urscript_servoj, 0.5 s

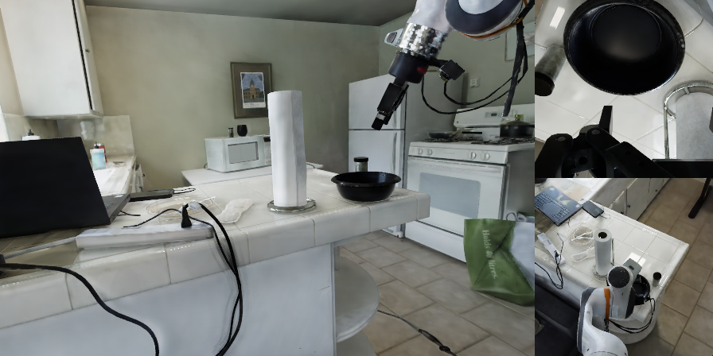R joints 1 -27 -4 -146 -3 146 -12, 507 -25 511, 45 -1 -89, -16 98 -9, 82. Camera 243 692 539, 65 -73 -19, -75 -66 -7
servoj([0.0176, -0.4696, -0.0664, -2.5411, -0.0553, 2.5494, -0.2073])
rq_move(15)

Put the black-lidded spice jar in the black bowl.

servoj([0.0920, -0.1857, -0.2503, -2.2136, 0.0481, 2.3052, -0.6770])
